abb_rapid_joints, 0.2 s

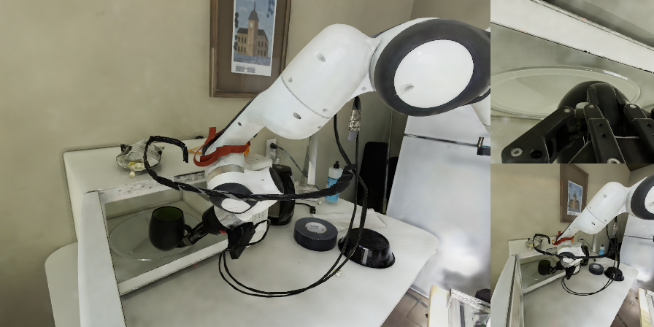R joints 31 41 -19 -103 141 166 -134, 713 133 95, 70 22 -68, -28 96 2, 18. Camera 197 552 534, 57 -76 -29, -79 -61 5
MoveAbsJ [30.7,41.0,-18.7,-102.8,141.4,166.1,-133.7], vmax, fine, tool0;
g_MoveTo 18.5;

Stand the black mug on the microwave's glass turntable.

MoveAbsJ [31.5,41.5,-19.4,-102.7,142.5,168.3,-134.0], vmax, fine, tool0;
g_MoveTo 0.0;
